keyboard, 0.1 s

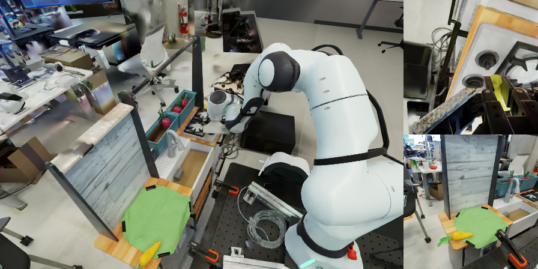R 69 781 887, 0 89 46, -100 -2 4, 13. Camera 911, 0 69 72, 100 0 0

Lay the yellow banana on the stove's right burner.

> d1 w15 i1 q2 x13
